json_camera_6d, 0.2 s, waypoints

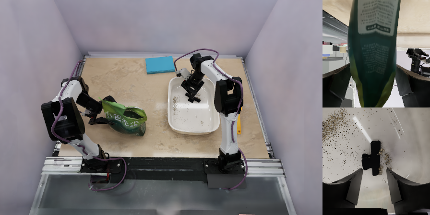R 193 -83 1057, -22 47 86, 55 -67 50, 54. L -227 39 871, 65 52 55, 22 -83 52, 88. Camera 929, 0 -49 -87
{"right": {"position": [0.193, -0.083, 1.057], "rotation": [-0.808, -0.578, 0.111, 0.547, -0.669, 0.503], "gripper": 0.054}, "left": {"position": [-0.227, 0.039, 0.871], "rotation": [-0.728, 0.219, 0.650, 0.216, -0.826, 0.521], "gripper": 0.088}}

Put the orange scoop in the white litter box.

{"right": {"position": [0.217, -0.099, 0.990], "rotation": [-0.743, -0.655, 0.138, 0.633, -0.620, 0.464], "gripper": 0.054}, "left": {"position": [-0.227, 0.039, 0.871], "rotation": [-0.724, 0.219, 0.654, 0.217, -0.828, 0.518], "gripper": 0.088}}
